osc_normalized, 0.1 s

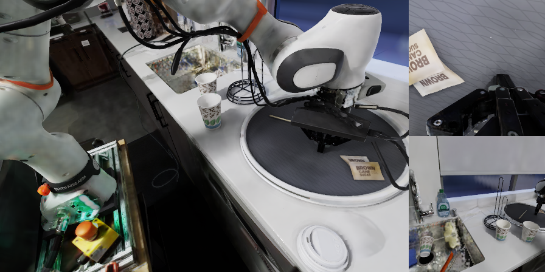R 653 -245 224, 7 -2 -100, -50 87 -5, 0. Camera 264 -495 676, 19 71 -67, 90 -40 -16

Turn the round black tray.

[-0.012, 0.010, -0.001, 0.004, 0.006, 0.006, 1.00]
